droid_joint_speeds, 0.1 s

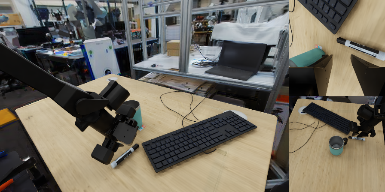R joints -7 118 62 -7 -9 76, 439 -30 66, 46 9 -88, -87 -12 -47, 38. Camera 212 -351 430, 66 59 -47, 63 -77 -9

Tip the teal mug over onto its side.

[0.02, 0.12, 0.28, -0.31, -0.03, 0.73, 0.55]
